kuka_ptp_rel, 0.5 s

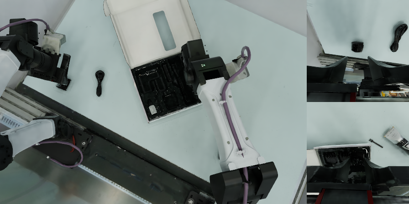R joints 38 126 111 -71 32 83, 379 -74 92, 39 -38 -84, -71 -70 -1, 45. L joints 31 75 48 -56 1 18, 162 412 69, 12 3 -99, 23 -97 0, 71. Camera 148 3 757, 14 8 -99, 46 -89 0

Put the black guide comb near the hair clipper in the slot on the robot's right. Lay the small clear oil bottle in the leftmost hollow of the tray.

R: PTP_REL {A1 0.16, A2 0.10, A3 0.32, A4 -0.33, A5 0.37, A6 -0.10}
R: GRIP(34.1)
L: PTP_REL {A1 0.08, A2 -0.19, A3 -0.27, A4 0.24, A5 0.03, A6 0.26}
L: GRIP(71.4)
